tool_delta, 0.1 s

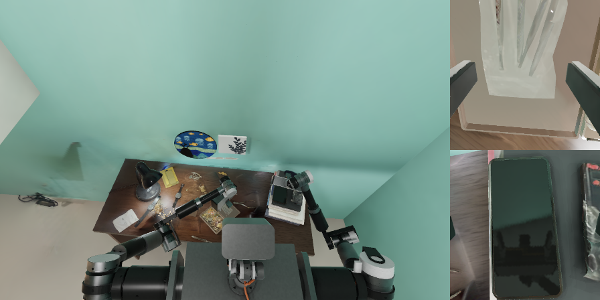R 351 1092 625, 15 86 48, 96 0 -29, 82. L 26 1251 567, 1 100 1, -70 2 -72, 55. Camera 1281, 2 79 62, 100 -3 0

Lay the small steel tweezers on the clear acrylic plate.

R500500500500500500500 L499497488500500500498
